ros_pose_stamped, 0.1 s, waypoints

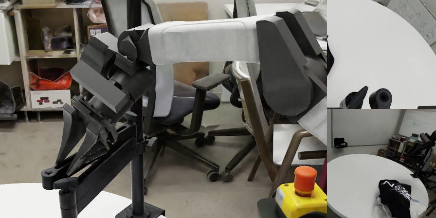R 431 386 127, -21 80 -56, 74 50 44, 21. Camera -263 527 523, 84 -38 -39, -42 -91 0
pose: {position: {x: 0.4312, y: 0.3856, z: 0.1266}, orientation: {x: -0.326, y: -0.822, z: -0.376, w: 0.278}}
gripper: {position: 0.0205}

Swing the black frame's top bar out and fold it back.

pose: {position: {x: 0.4703, y: 0.3843, z: 0.1058}, orientation: {x: -0.357, y: -0.814, z: -0.389, w: 0.242}}
gripper: {position: 0.0000}
